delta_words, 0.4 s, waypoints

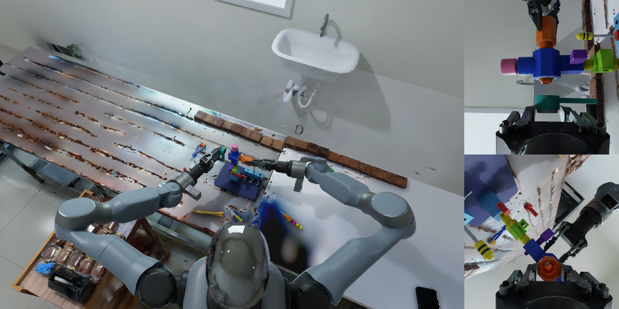R 88 1030 665, -94 17 29, -32 -70 -64, 34. L -36 1033 723, 65 0 76, 0 100 -1, 38. Camera 1229, 1 83 56, 100 -2 0

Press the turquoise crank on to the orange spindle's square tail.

R left 11 down 3 away 1 tipaway 0 close 13 L right 0 tipaway 0 close 13
